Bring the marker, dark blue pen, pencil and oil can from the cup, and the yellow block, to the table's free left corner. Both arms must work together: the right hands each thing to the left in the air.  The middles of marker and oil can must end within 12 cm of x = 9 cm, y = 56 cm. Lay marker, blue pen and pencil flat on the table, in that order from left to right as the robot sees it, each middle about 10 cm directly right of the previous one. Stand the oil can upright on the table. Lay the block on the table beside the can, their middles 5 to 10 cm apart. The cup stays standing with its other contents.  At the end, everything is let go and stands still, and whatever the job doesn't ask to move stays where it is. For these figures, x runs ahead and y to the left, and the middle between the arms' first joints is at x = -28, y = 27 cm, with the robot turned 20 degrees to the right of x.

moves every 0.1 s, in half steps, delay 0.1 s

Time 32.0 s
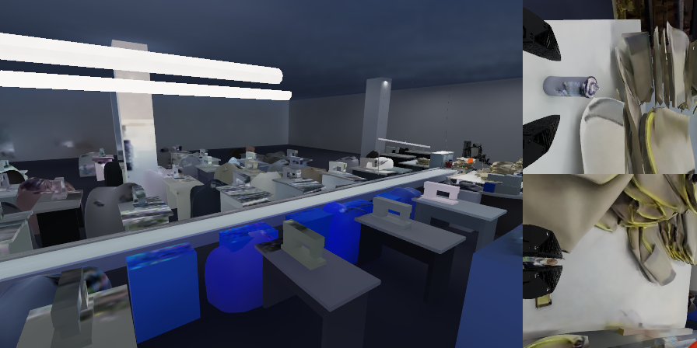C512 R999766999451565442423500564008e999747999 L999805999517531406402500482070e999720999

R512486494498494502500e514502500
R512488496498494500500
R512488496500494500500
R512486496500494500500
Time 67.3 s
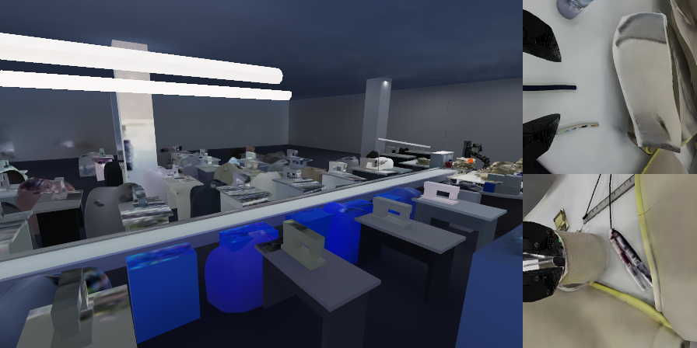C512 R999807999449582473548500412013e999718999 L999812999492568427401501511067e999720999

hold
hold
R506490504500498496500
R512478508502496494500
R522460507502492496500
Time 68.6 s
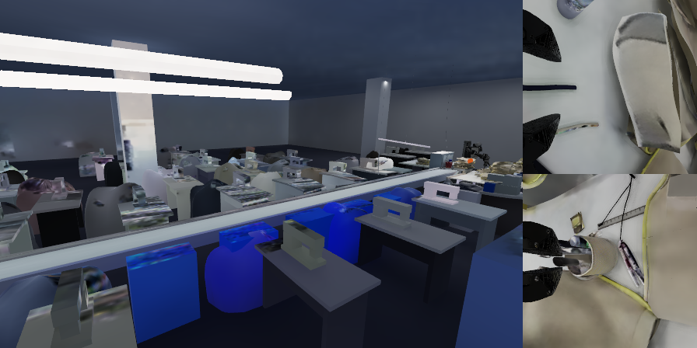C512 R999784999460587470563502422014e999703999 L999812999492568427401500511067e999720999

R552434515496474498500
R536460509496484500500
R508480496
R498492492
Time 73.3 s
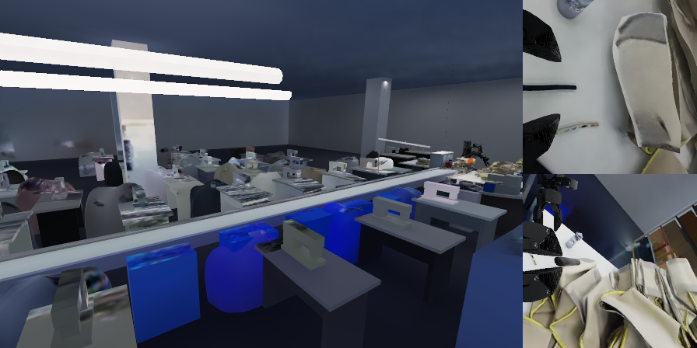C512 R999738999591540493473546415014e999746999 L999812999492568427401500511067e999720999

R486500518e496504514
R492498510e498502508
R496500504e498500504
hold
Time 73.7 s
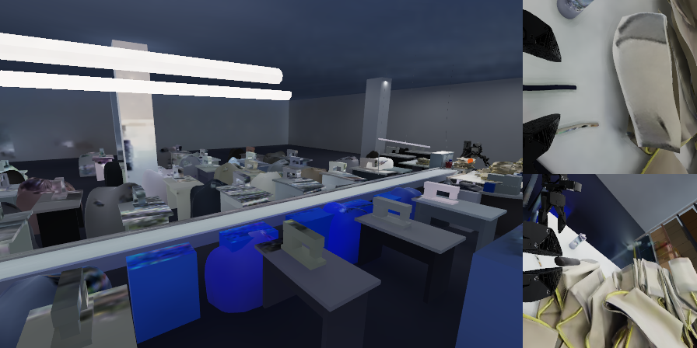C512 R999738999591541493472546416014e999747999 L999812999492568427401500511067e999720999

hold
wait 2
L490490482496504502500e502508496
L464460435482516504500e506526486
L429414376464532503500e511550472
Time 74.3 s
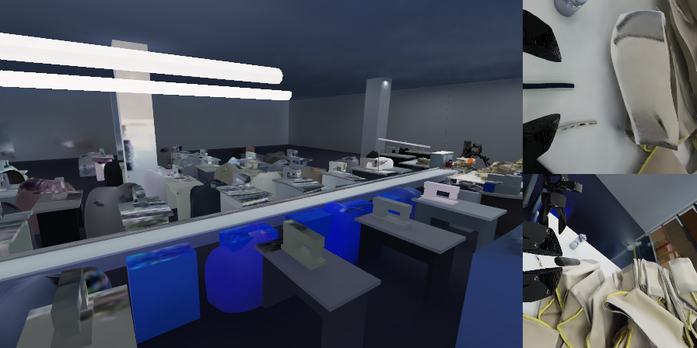C512 R999738999591541493472547416014e999747999 L999810999489566425401499513067e999722999

L394370341450548501500e519570455
L368332336440560498500e524582439
L354310360436568492500e528586427
L351306398436570482500e530582417
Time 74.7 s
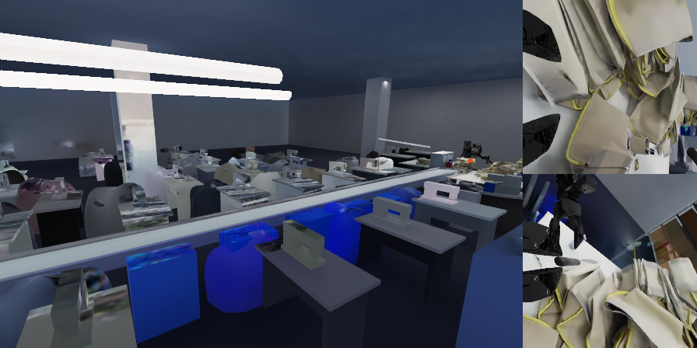C512 R999738999591541493472547416014e999747999 L999782999459537417413510548067e999735999

L356320438439570476500e532572411
L373348474445564472500e530560413
L400384497455552471500e526544421
L428420506465538473500e522530439
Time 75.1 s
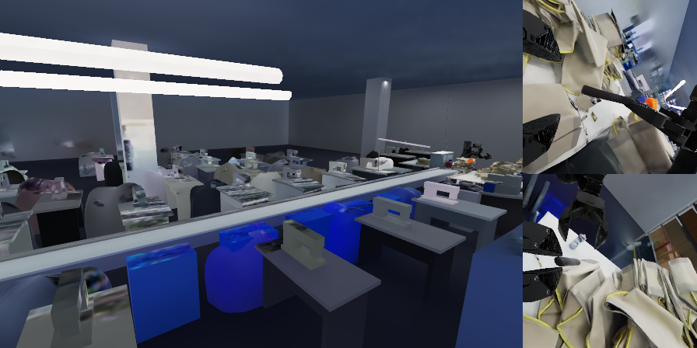C512 R999738999591541493472547416014e999747999 L999749999426516435448547571067e999748999

L458456505478522483500e515516460
L484484502492510494500e508506482
L496498500
hold
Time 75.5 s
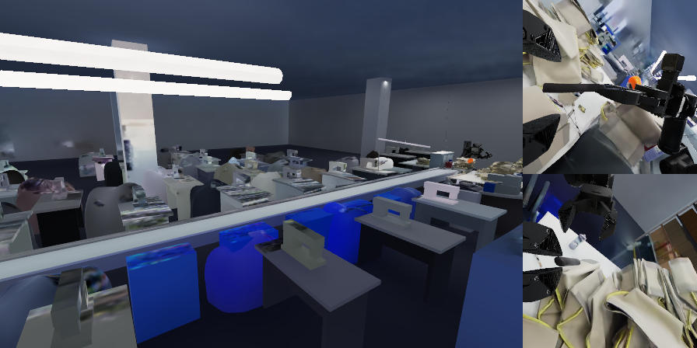C512 R999738999591541493472547416014e999747999 L999741999418516444464561571067e999752999

hold
hold
L482504488e498506488
L445512458502500502500e495520462
L414516442504500506500e492530442
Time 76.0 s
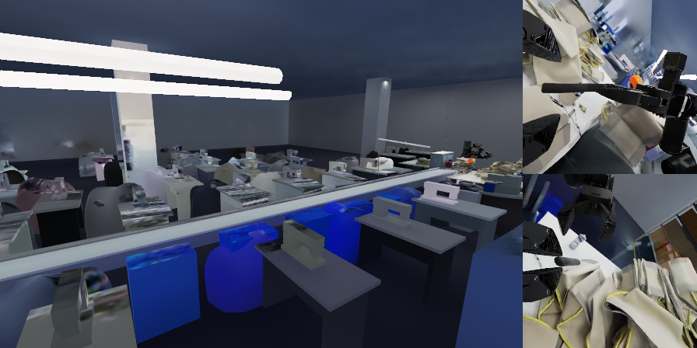C512 R999738999591541493472547416014e999747999 L999742999419517444464561571067e999753999

L419508456e491524450
L456500485e497512476
L488498498
hold
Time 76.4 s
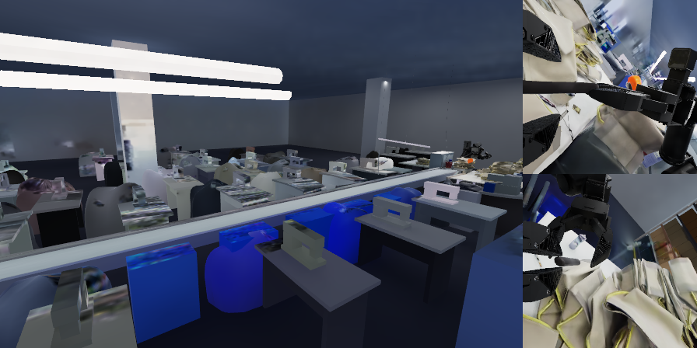C512 R999738999591541493472547416014e999747999 L999743999418515445463559572067e999756999

hold
hold
L500500498500500500460
L500500498500500500460
L500500500500500500460
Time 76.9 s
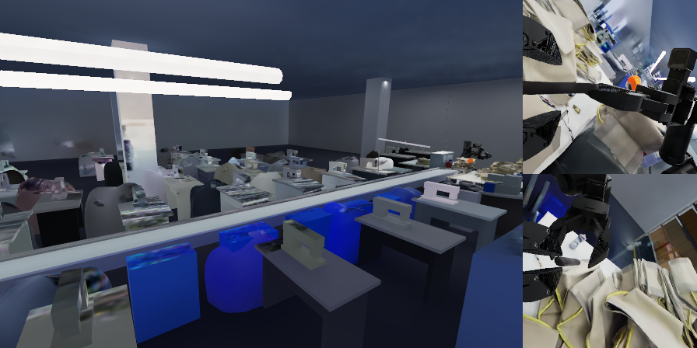C512 R999738999591541493472547416014e999747999 L999743999418515445463559572050e999756999

L500500500500500500460
L500500500500500500472
L500500500500500500486
L500500500500500500488
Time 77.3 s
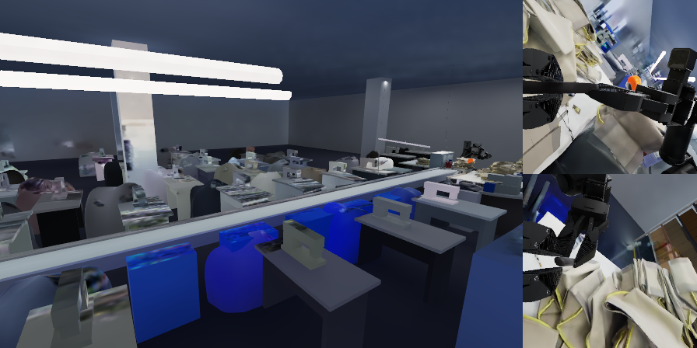C512 R999738999591541493472547416013e999747999 L999743999418515445463559572013e999756999

L500500500500500500488
L500500500500500500488
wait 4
R500500500502500500540
R500500500502500500540
R500500498500500500540
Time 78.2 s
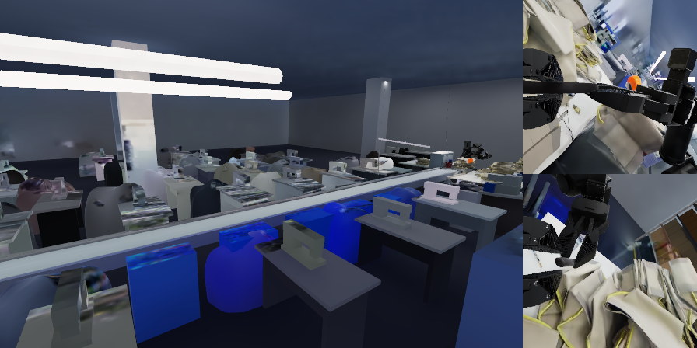C512 R999738999591541493472547416031e999747999 L999743999418515445463559572013e999756999

R500498498500500500526
R500498500500500500514
R500500500500500500506
hold
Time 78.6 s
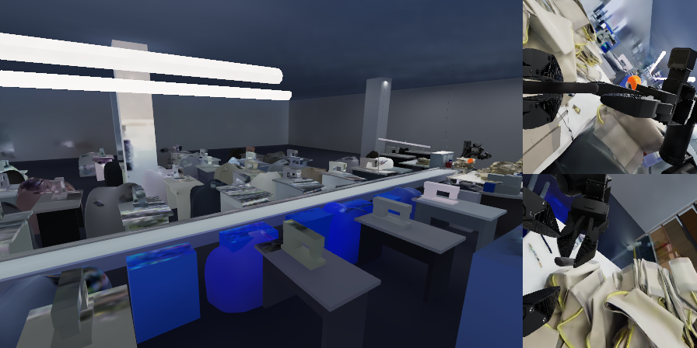C512 R999738999591541493472547416064e999747999 L999743999418515445463559572013e999756999

hold
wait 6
L514512496504494500490e498498508
L552542489518482504490e491492528
L606586489534464511490e482484556
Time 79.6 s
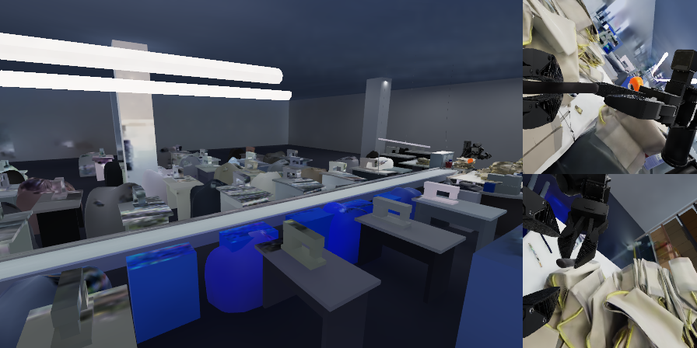C512 R999738999591541493472547416065e999747999 L999745999420517443460556572013e999756999

L660632504548448515490e474472581
L701672542560436516490e467458597
L730696592566428512490e465442605
L742698651568426508490e463428605
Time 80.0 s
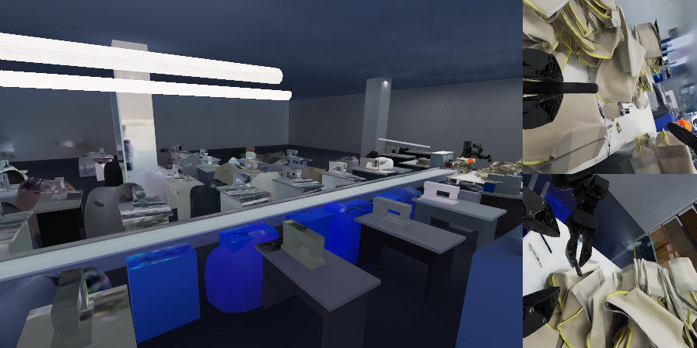C512 R999738999591541493472547416065e999747999 L999774999444533424428525565013e999750999

L645616608542456503490e478452561
L636598634540458499490e480448555
L667606693550446499490e474428567
L620578647536462499490e483448548
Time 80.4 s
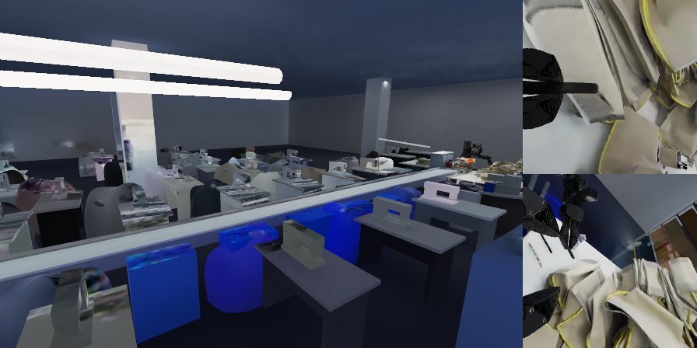C512 R999738999591541493472547416065e999747999 L999802999473560425407504537013e999738999

L594544635528470497490e485452536
L596538647530466497490e485448536
L581532628526472495490e487456530
L531508551510490498490e496482512
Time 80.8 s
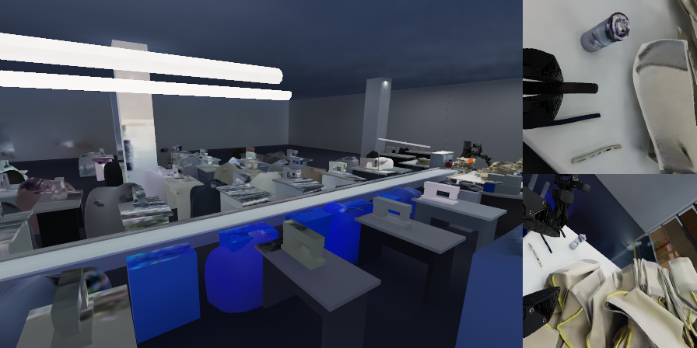C512 R999738999591541493472547416065e999747999 L999813999492577436401500513013e999728999

L506500510
hold
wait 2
R500502488500504500500e502500500
R501506454500516500500e506504500
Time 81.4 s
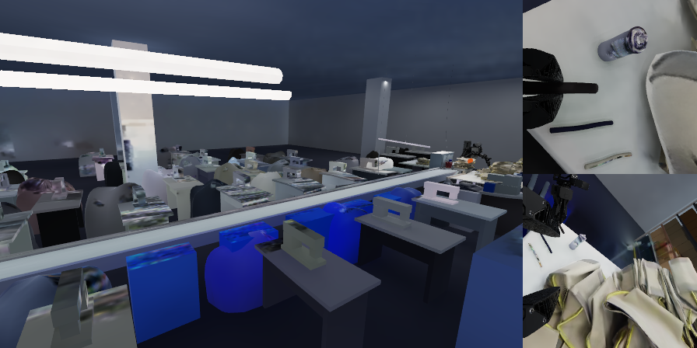C512 R999738999591541493472547416065e999747999 L999814999494578438401500510013e999726999

R499514406500530498500e514510502
R490524366502544498500e522516507
R473538333504556500500e528522507
R449554315504566504500e532524509
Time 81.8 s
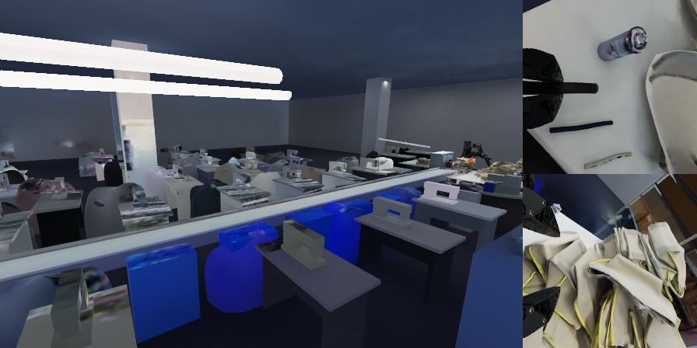C512 R999742999586541469451547427065e999749999 L999814999494578438401500510013e999726999

R421574308506574506500e538526513
R393592317508578508500e542528517
R366612338510582514500e546528517
R348624370512584518500e548528517
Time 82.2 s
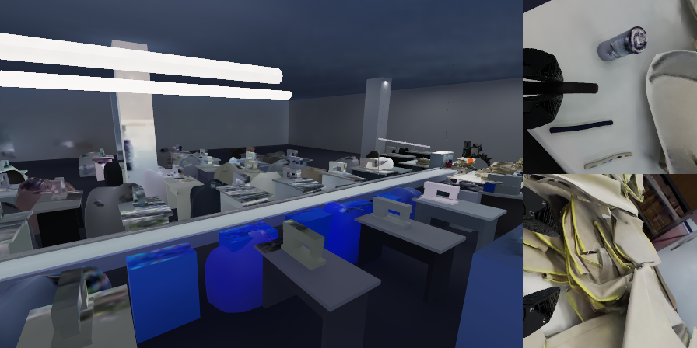C512 R999758999552547429416544467065e999755999 L999814999494578438401500510013e999726999

R338628410513582520500e549526519
R337628450513578522500e551524521
R344618486511572526500e551522521
R359604518511566528500e549518521
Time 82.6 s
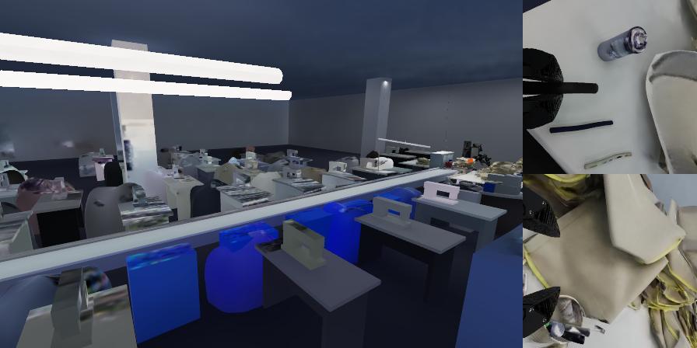C512 R999782999494556417408529526065e999760999 L999814999493578438401500510013e999726999

R381586541509560526500e547516521
R402568555507554526500e545512519
R426552562505544524500e540510517
R450536559503534520500e534508517
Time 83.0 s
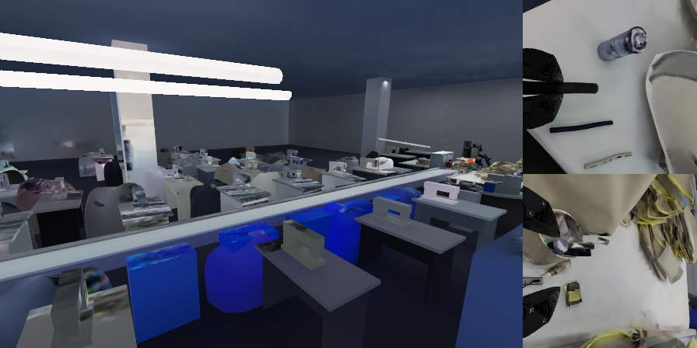C512 R999797999448553433425509565065e999763999 L999814999493578438401500510013e999726999

R465526553502528516500e528506513
R479516539502520512500e522504509
R491510524502510508500e514502504
R498504508e504500500
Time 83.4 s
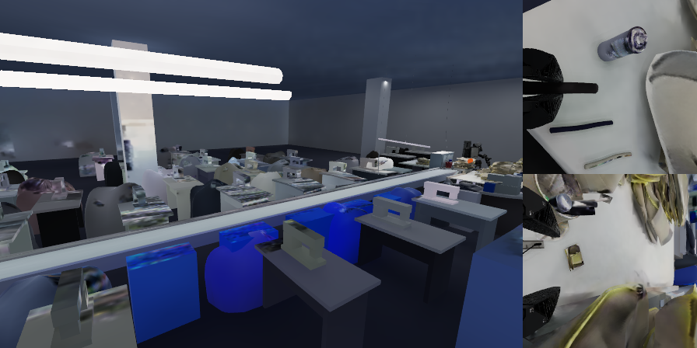C512 R999802999431547445438501578065e999764999 L999814999493578438401500510013e999726999

hold
hold
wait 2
R494508494 L500510500
R490516490500496500500 L500522500
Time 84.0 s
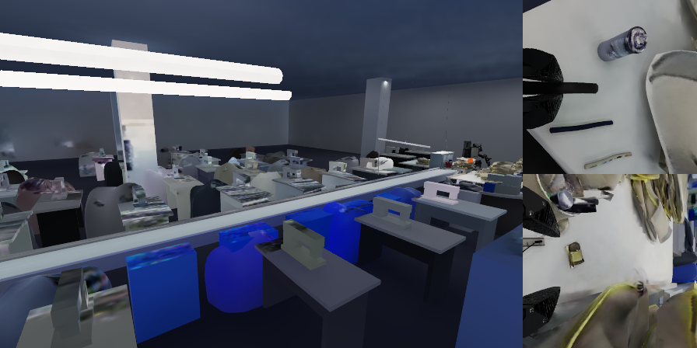C512 R999803999431547445438500579065e999764999 L999814999493578438401500510013e999726999

R486518488e466494489 L500528500
R482518488500496500500e460494485 L500528500e516500496
R486516484500494502500 L500528498e518498496
R488516486500494500500 L496530502
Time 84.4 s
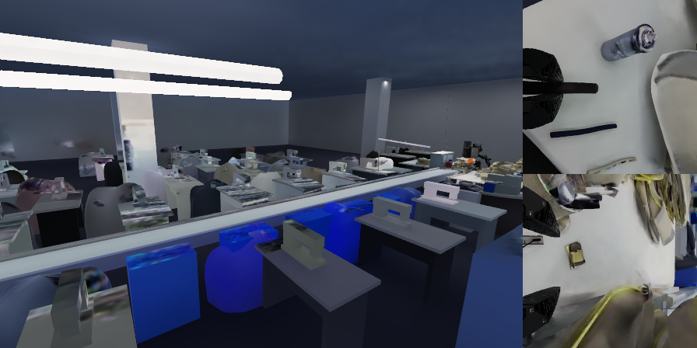C512 R999807999432547443436500577065e999763999 L999819999494578438400500510013e999727999

R486518488 L496528502
R484518488500496500500e474492487 L500528500
R484518486500494500500e470492485 L500524500
R484516484500494502500 L500518500
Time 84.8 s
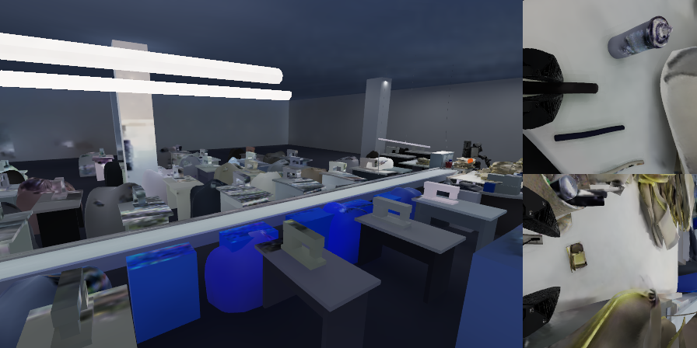C512 R999811999435547441433500574065e999762999 L999824999493578438401499510013e999728999

R488518488500496500500 L500510498500500498516e512496500
R488518488500496500500 L500504498500500498516e512492502
R486516486500496500500e480492485 L496502502500502500513
R484516484500496500500e478490483 L498502502500500500505
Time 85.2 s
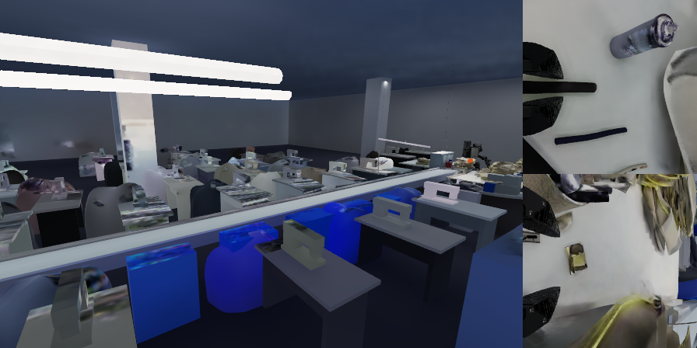C512 R999815999437548439431500572065e999762999 L999826999494578438401500510024e999728999

R486514482498494502500 L498492502
R488516486500494500500 L498480502
R490508492 L500482500
R492504490 L500486500500500500506
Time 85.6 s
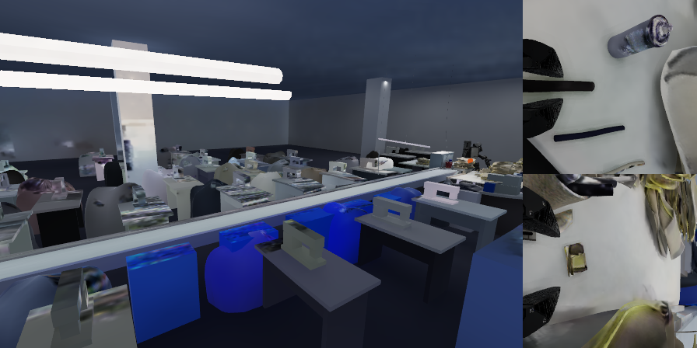C512 R999818999439547437428500569065e999760999 L999823999494578438401500510027e999727999

R492508486 L500484502500500502506
R490508488 L500482502500500500505
R492506488 L502484502500500498517
R492506488 L500484500500500500516e506484506
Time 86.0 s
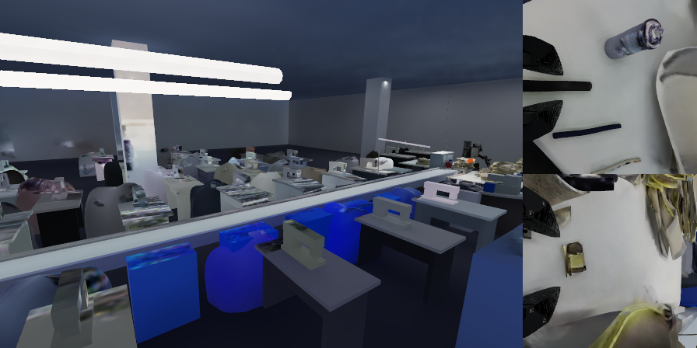C512 R999820999439547437428500569065e999760999 L999820999494578438401500510034e999725999

R492506488e494492482 L500486500500500500511e508484506
R492504490e492492484 L502488500
R494502490 L500488500500500500516
R498504490 L502488500500500500515
